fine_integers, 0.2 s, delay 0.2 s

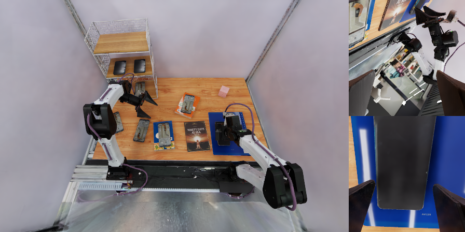R 225 -292 43, 51 -4 -86, 1 -100 5, 83. L 324 157 189, -7 -84 -54, 49 -50 71, 84. Camera -114 11 864, 51 2 -86, 2 -100 -1
22520,-29205,4339,29825,359,8116,8348,32388,15707,18862,21080,5139,-3685,8372

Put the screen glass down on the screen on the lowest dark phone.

21594,-29122,3500,30010,219,7732,8400,32380,15707,18849,21086,5147,-3707,8397
